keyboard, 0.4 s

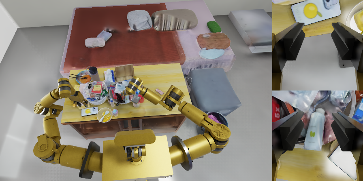R -92 1163 684, -12 88 46, 97 1 23, 40. L -439 1128 552, 0 100 7, 100 0 -9, 40. Camera 1322, -1 85 52, 100 1 0

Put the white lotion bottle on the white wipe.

R> a4 f9 s2 z6
